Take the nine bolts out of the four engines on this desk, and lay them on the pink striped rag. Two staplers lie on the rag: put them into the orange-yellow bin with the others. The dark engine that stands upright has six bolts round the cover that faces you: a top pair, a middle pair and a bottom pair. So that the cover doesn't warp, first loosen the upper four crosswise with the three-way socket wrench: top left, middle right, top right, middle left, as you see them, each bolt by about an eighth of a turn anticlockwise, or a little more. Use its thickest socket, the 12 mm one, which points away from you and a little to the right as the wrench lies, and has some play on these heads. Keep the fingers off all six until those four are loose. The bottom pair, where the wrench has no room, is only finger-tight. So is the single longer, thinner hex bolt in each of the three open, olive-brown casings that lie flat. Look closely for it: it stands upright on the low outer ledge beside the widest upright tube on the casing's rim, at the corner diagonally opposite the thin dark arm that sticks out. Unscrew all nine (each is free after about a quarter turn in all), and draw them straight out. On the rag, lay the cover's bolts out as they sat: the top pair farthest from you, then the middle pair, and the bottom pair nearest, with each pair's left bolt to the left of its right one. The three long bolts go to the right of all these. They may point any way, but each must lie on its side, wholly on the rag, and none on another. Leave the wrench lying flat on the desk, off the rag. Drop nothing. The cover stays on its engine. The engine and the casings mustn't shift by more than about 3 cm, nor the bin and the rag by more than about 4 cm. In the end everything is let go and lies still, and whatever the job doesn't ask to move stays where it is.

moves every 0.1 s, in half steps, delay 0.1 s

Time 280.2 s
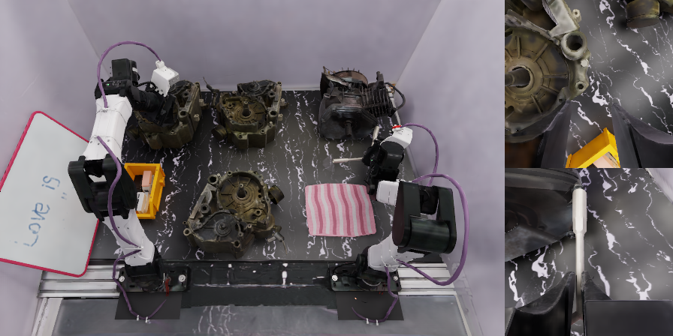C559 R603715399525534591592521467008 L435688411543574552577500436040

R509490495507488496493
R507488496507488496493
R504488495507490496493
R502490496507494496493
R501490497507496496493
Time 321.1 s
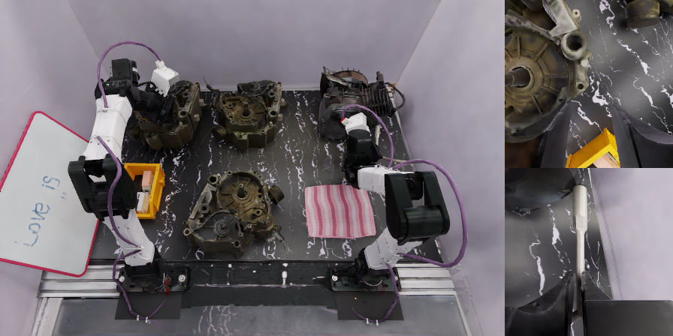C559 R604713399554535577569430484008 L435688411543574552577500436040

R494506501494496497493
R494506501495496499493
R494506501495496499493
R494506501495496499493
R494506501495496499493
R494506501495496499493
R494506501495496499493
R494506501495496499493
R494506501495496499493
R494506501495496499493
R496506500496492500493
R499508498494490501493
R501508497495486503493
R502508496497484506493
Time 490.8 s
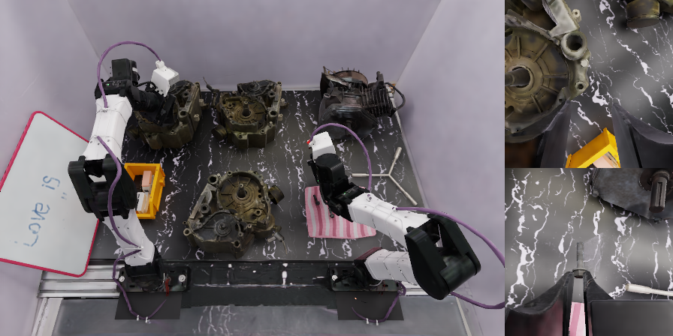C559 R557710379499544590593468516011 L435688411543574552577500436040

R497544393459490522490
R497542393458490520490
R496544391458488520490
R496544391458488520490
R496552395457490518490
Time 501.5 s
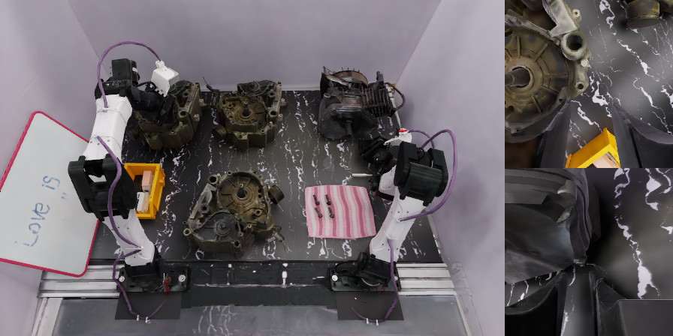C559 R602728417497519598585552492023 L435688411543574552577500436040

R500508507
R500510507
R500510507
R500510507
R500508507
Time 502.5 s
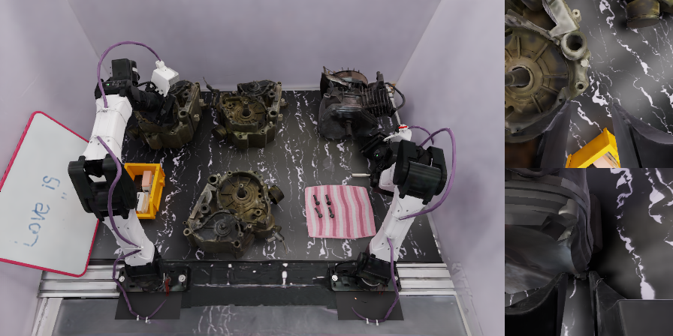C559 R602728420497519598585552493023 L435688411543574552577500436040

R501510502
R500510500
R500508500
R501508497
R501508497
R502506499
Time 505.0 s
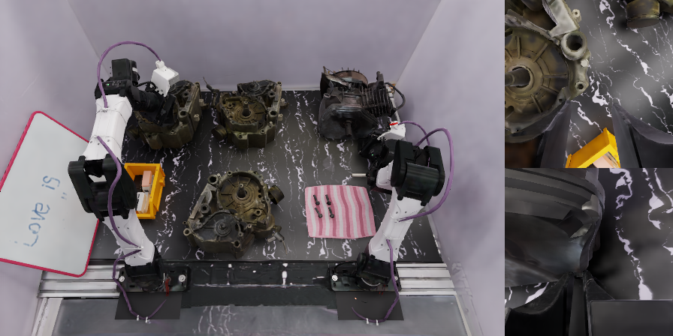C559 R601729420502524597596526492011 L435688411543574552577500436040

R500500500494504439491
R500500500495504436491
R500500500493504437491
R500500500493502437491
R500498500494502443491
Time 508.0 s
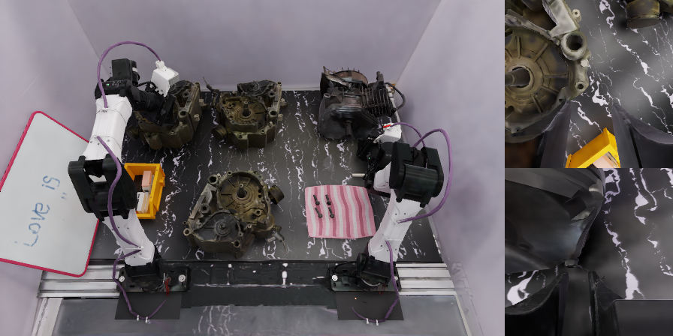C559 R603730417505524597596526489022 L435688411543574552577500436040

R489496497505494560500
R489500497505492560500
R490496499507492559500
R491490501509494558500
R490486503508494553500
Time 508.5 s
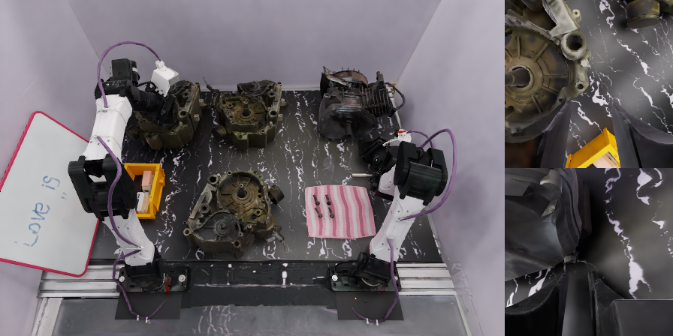C559 R603731416498522598583555489022 L435688411543574552577500436040

R490486503507494547500
R491486505506494534500
R493486504506494522500
R493488504503494512500
R495488503502494508500
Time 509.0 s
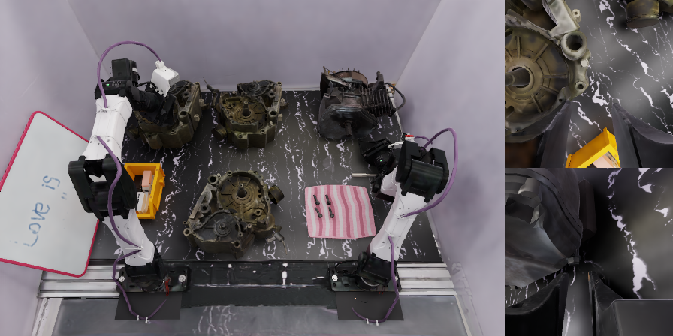C559 R602731416494519598571569491022 L435688411543574552577500436040

R497490502503496505500
R498492501503496505500
R500492500
R501494502
hold
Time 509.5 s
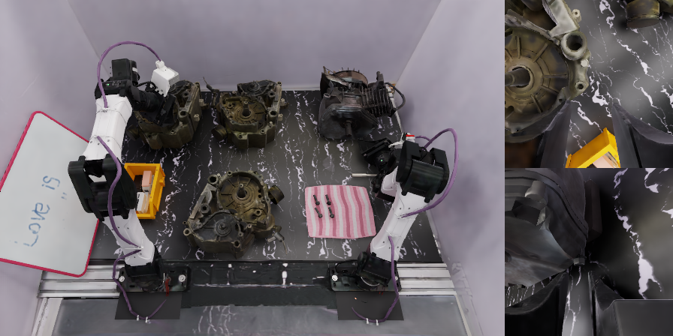C559 R602729416492517598570571493022 L435688411543574552577500436040

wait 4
R501502502
R500502504
R501502506
R501502509
R501502509
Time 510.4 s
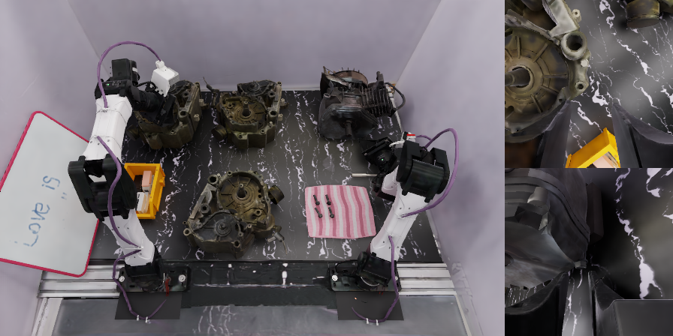C559 R602729417491517598570571494022 L435688411543574552577500436040

R502504511
R503504510
R504506507
R501508506
R502512503
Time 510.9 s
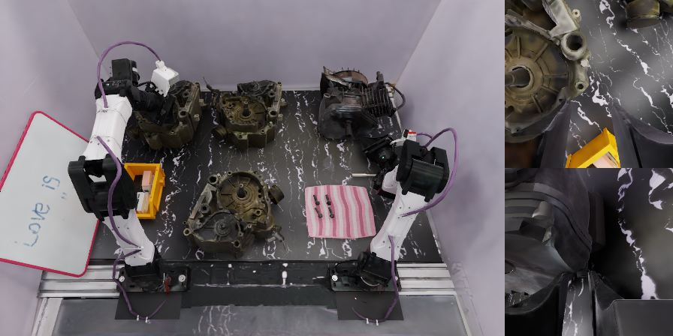C559 R603728419492515599570571495022 L435688411543574552577500436040

R500512504494500501500
R501514502494500501500
R500514500494500501500
R499514498494500501500
R496514498492500502500
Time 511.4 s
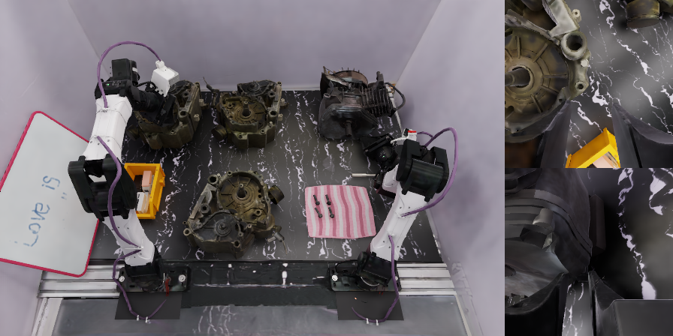C559 R603728420492515599570571496022 L435688411543574552577500436040

R496514498494500501500
R499512498495500503500
R500506500
hold
hold
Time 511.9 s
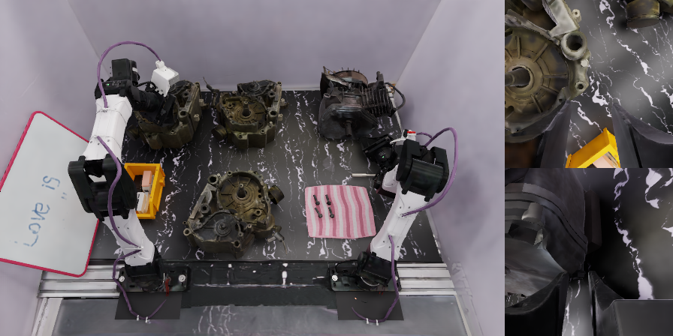C559 R603729420491517598570572494022 L435688411543574552577500436040

hold
hold
hold
R500498500500500500479
R500498500500500500479
R500500500500500500487
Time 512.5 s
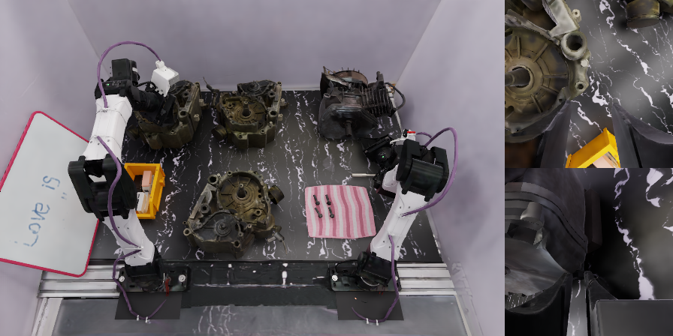C559 R603729420490517598569572494010 L435688411543574552577500436040

R502502499499502498491
R502502499499502498491
R502502499499502498491
R502502499498502489491
R502500499498502480491
R500500500497502464491
R500500500494502450491
R499500498493504441491
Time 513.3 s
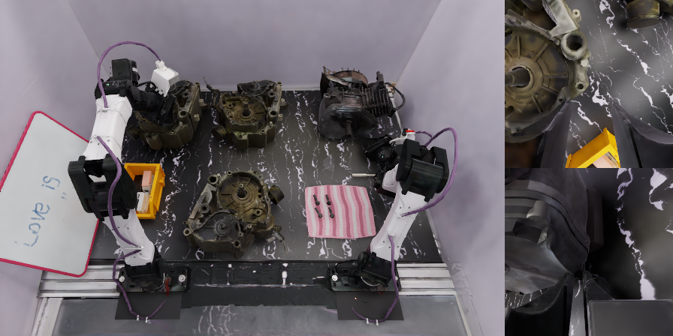C559 R603729420490518598575566496010 L435688411543574552577500436040

R499500498493506437491
R499502498494508434491
R501502497495506433491
R500502496494506431491
R499502491493506432491
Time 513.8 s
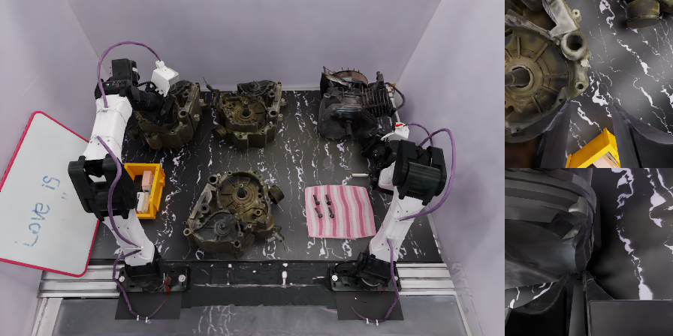C559 R602729420497522598593537494010 L435688411543574552577500436040

R499504491494506439491
R501504490493506446491
R502504487495504461491
R504504486495502473491
R502504485495502484491
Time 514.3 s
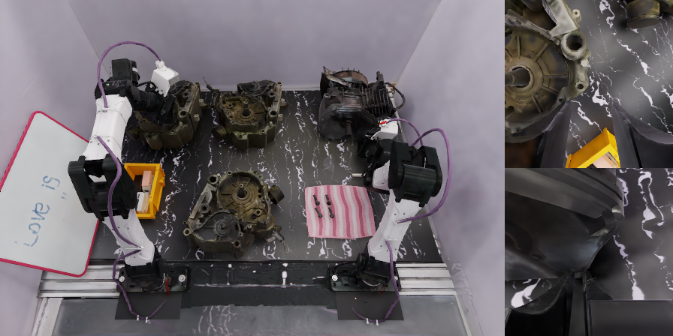C559 R601728419504523597599511493010 L435688411543574552577500436040

R502506480496502489491
R502504480496504493491
R503504482496504493491
R503506482497504495491
R503506482495504496491
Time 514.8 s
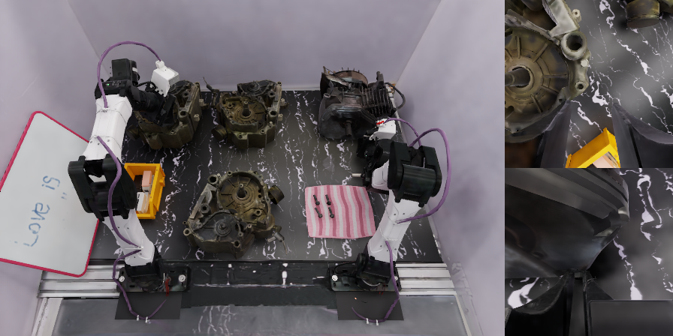C559 R601728419505523597599509493010 L435688411543574552577500436040

R503506482495504496491
R503506482495504496491
R504506484
R505506488
R504504495
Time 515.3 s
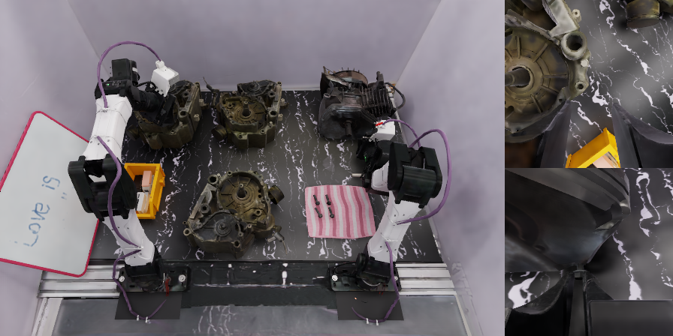C559 R601729417505524597600507493010 L435688411543574552577500436040

R505504497
R505504497
R503504498
R501504497
hold
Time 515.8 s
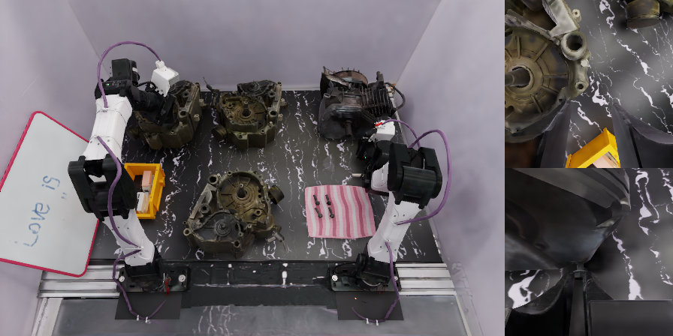C559 R601729417506524597600506492010 L435688411543574552577500436040

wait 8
R500504488
R499504479
R497504464
R496504458
R497490451
R497476448
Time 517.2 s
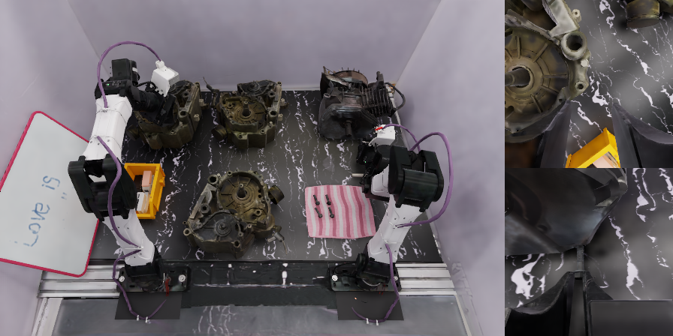C559 R601732409508529595599506489010 L435688411543574552577500436040

R487442450506492499491
R475426445506488499491
R470426462510486497491
R462438460505482497491
R454458453498478497491
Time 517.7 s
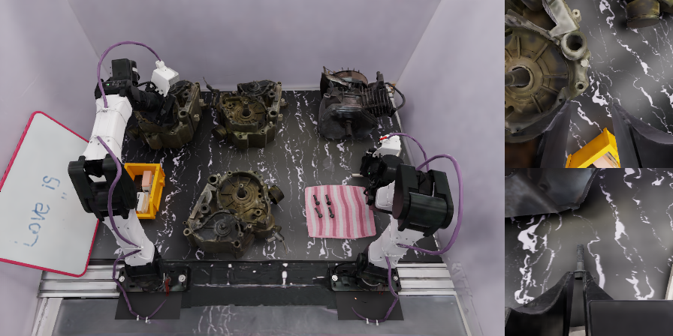C559 R600724396510531594599505488010 L435688411543574552577500436040

R442472437489474497491
R447474457493474500491
R442474457493474500491
R436482452488472500491
R428486433484470500491
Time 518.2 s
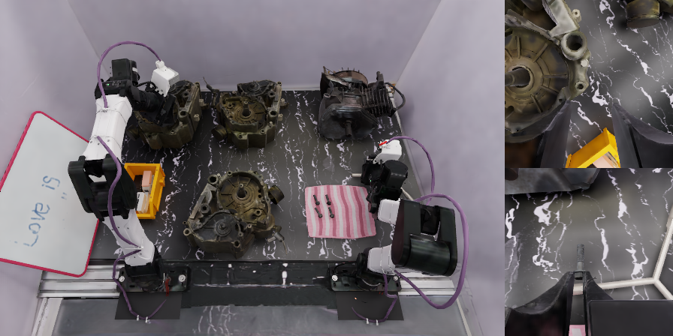C559 R595722384506540591600502492010 L435688411543574552577500436040

R439480452491472501491
R440482450489474502491
R438496442481472504491
R429496428479472503491
R441488447486474504491
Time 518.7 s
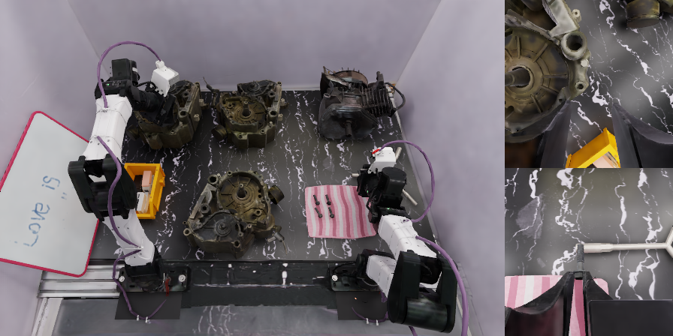C559 R588718371500548588600500501010 L435688411543574552577500436040

R441490444483474503491
R443492439480476502491
R436484431480474502491
R447466454492478502491
R453458456492482502491
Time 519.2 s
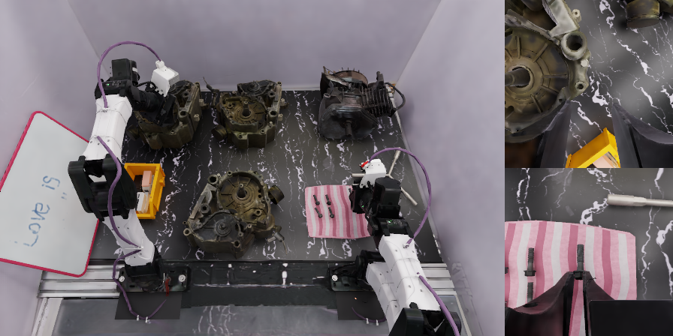C559 R579720356490559580599500512010 L435688411543574552577500436040

R453458451489482502491
R443458439487480501491
R452456454493484504491
R455460452491488505491
R456468445487492505491
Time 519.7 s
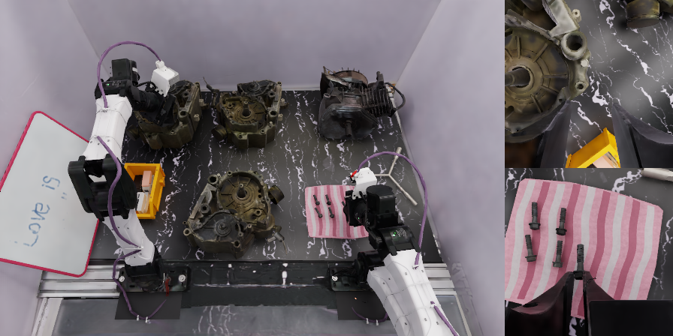C559 R572718345485567573597498522010 L435688411543574552577500436040

R450470439487490505491
R456486457493492509491
R474504476498502508491
R484508496501506509491
R483518503502504511491
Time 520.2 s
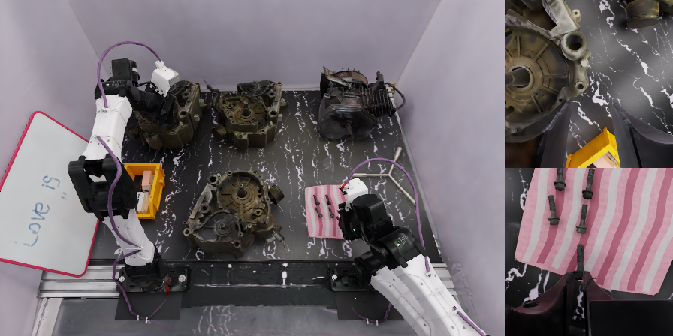C559 R568720334483574565596497529010 L435688411543574552577500436040

R482518508504502511491
R479514512507500512491
R476504519508498514491
R471496522511498514491
R469492526512496516491
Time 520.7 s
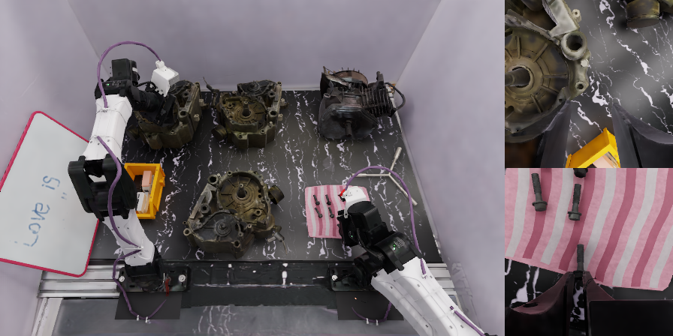C559 R569727332486576563596496527010 L435688411543574552577500436040

R468492524512496516491
R470490525512496516491
R469494523511496514491
R472494519508496514491
R472494516507496512491
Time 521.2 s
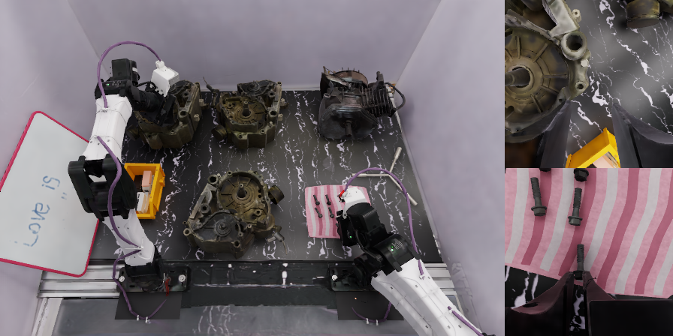C559 R569729334485574566596497526011 L435688411543574552577500436040

R475492513504496511491
R476492510504496511491
R476492510503496512491
R476492510503496512491
R477492509502494511491
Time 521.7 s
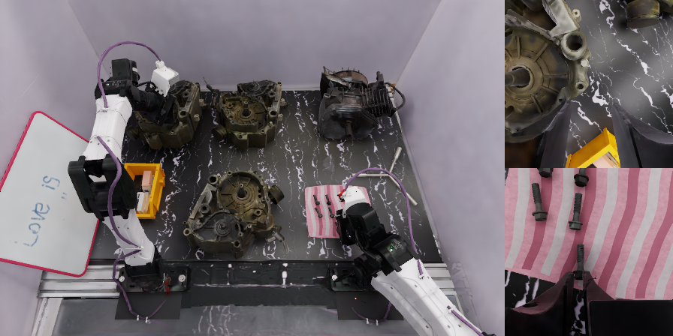C559 R568729335485573567597497525011 L435688411543574552577500436040

R481492507501494509491
R484492505501496506491
R489492504503498505491
R493492504
R498492504
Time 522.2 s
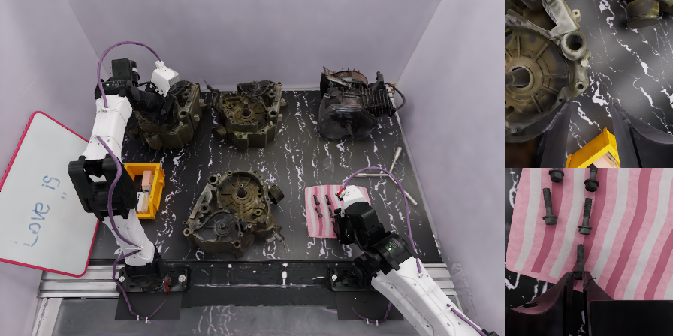C559 R566729335481573566596501527011 L435688411543574552577500436040

R499494503
R501496502
R501496502
R501496502
R501496502
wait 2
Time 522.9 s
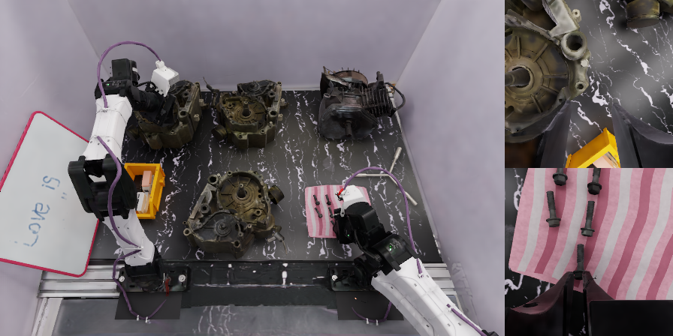C559 R565728335480572567596501528011 L435688411543574552577500436040

hold
R501498502500500500515
R501498502500500500515
R501498502499500498513
hold
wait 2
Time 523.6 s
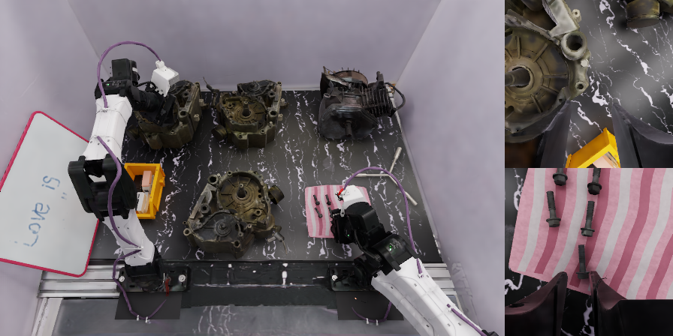C559 R565728335480572566596501528024 L435688411543574552577500436040

hold
R500496500
R500496500
R498482501
R501470502
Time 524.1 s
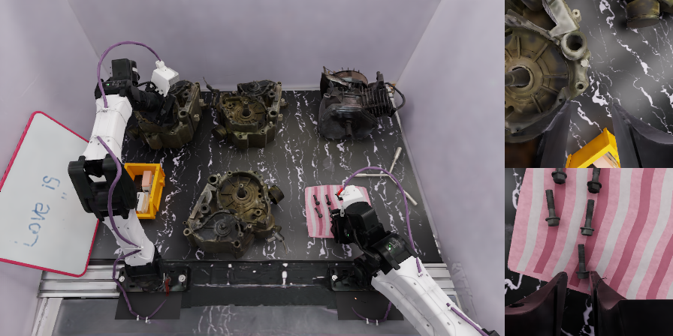C559 R565728335480572566596501528024 L435688411543574552577500436040

R501436506503500501500
R503414505
R506428529503504501500
R504456551505508501500
R504488565507510500500
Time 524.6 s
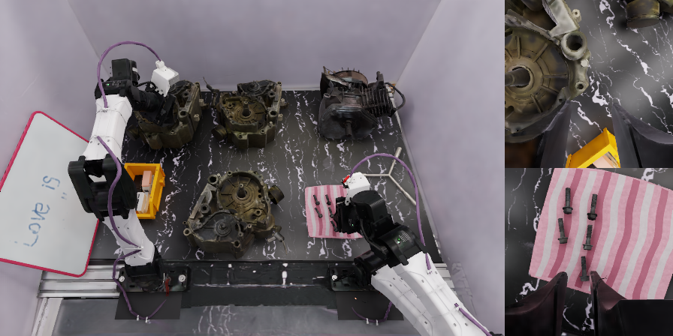C559 R566713341482568571597501523024 L435688411543574552577500436040

R496500579514508504500
R489500592523508507500
R489504604528508509500
R493510579523506507500
R493512579523506507500
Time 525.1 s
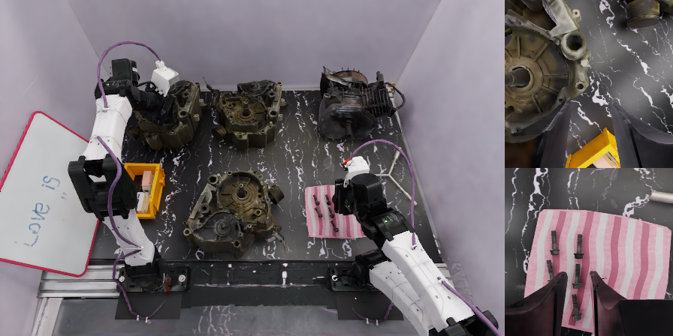C559 R566714357487563577599501516024 L435688411543574552577500436040

R492508581524508509500
R495510594527512510500
R495510575523510507500
R497510574523510507500
R502502578528514509500
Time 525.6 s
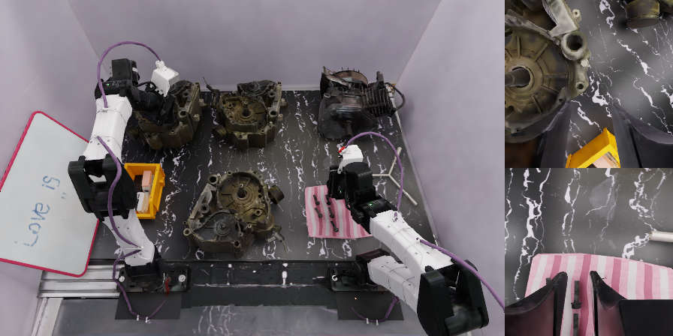C559 R564718370488557582599502513024 L435688411543574552577500436040

R502498594531518509500
R506502573524516509500
R505494576527516510500
R504480586532518511500
R503482600534520510500
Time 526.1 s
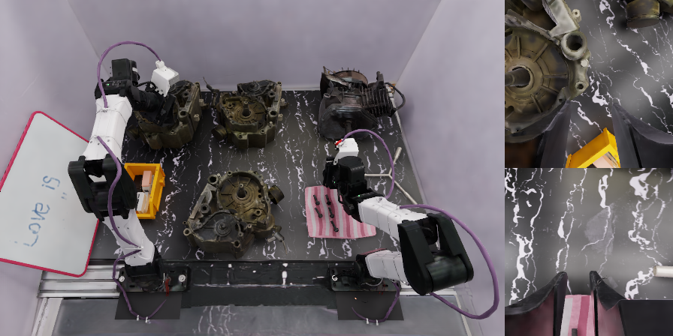C559 R564722384493548587600503506024 L435688411543574552577500436040

R502480582529516510500
R503468587534516510500
R504462593537518511500
R503470603535520512500
R506476580528516511500
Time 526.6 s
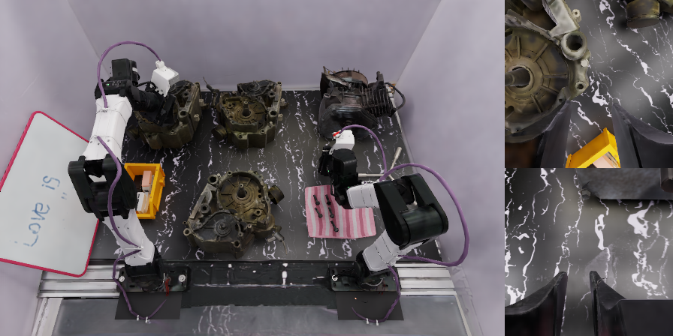C559 R564725400499538593600505499024 L435688411543574552577500436040

R507480568525514511500
R510480559524514509500
R507488559521512508500
R508494544516510507500
R508492533513508506500
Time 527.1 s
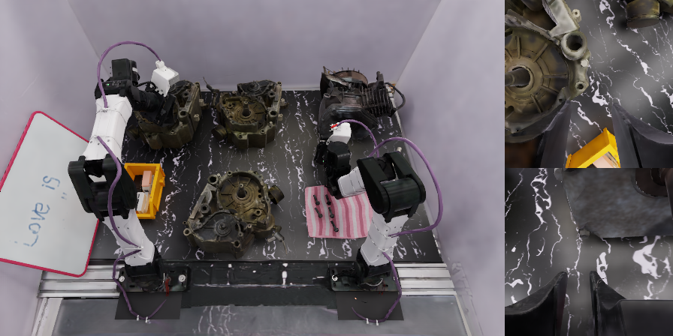C559 R564727412503529596600508495024 L435688411543574552577500436040

R509490527512508505500
R507494524510506506500
R508500521508506505500
R507502517505506504500
R507500517505504504500
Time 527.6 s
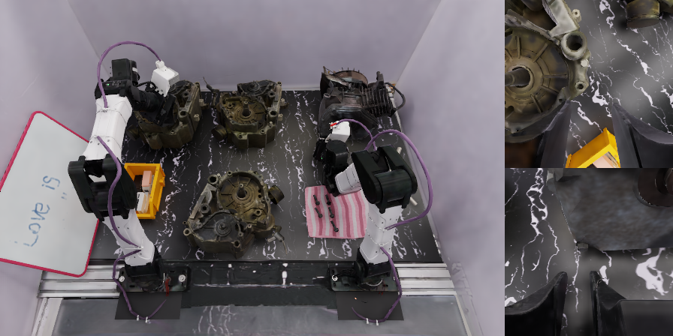C559 R564729416504527596599509494024 L435688411543574552577500436040

R506500515505504504500
R507498512505504504500
R505496509505504504500
R503492505505502504500
R502490503505502504500
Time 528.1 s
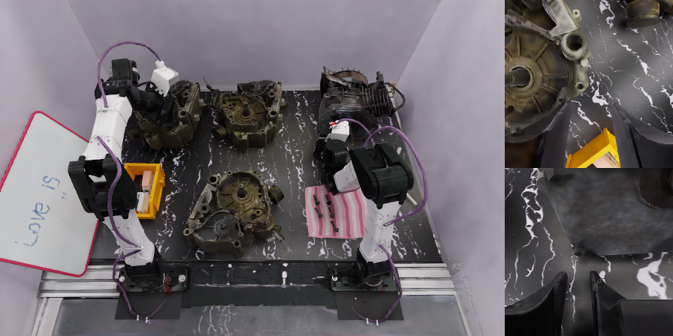C559 R565730418504526596599509493024 L435688411543574552577500436040

R504490502505502504500
R504492502
R503494501
R502496499
hold
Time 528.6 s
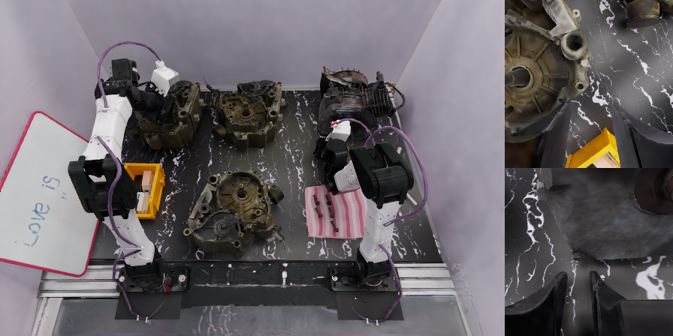C559 R565729418505524597599511493024 L435688411543574552577500436040

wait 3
R501502497
R501502497
hold
hold
R501502497
R500502500
R501502502
R500502507
R500502512
R501502518
R499502522499502498500
R501502525
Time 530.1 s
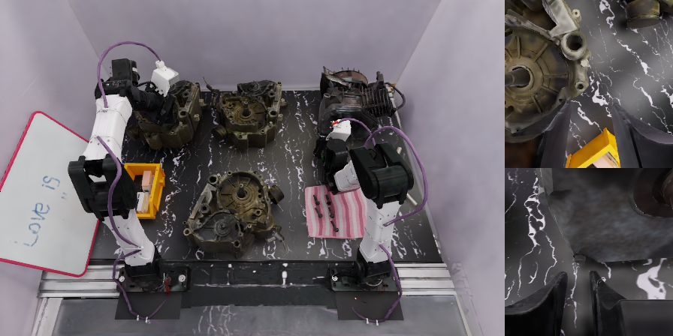C559 R565728419505523597599512492024 L435688411543574552577500436040

R500504523
R501506521
R501506518
R501508513
R502508511
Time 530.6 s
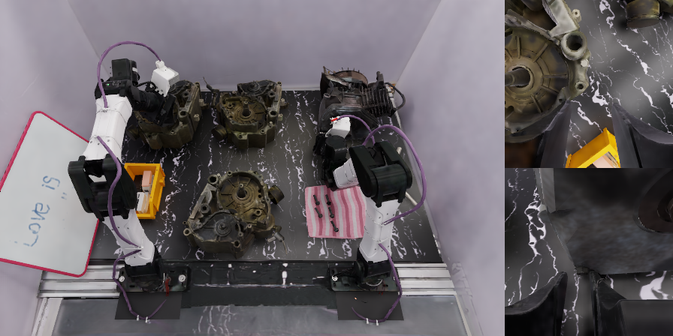C559 R565728422505523597599512492024 L435688411543574552577500436040

R501508509
R501506509
R501504509
R502504508
R502504503
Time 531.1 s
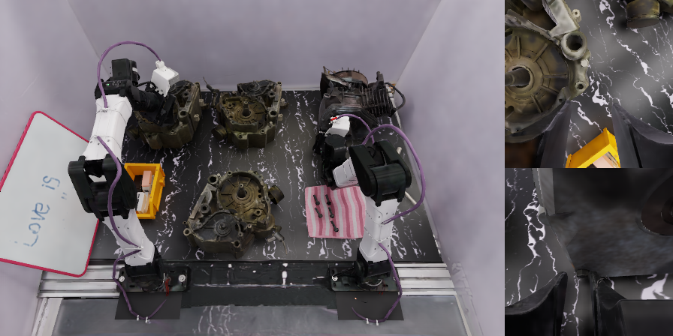C559 R565728423505524597599512492024 L435688411543574552577500436040

R503504501
hold
hold
hold
hold
R498498501500500500476
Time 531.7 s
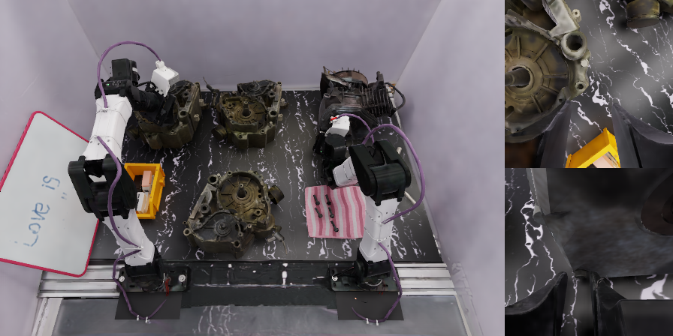C559 R565729423506525597599511491024 L435688411543574552577500436040

R498498501500500500476
R500498500500500500486
R498498501500500500491
R498498501500500500491
R498498501500500500491
R498498501499500491491
R498498501499500482491
R498498501497502467491
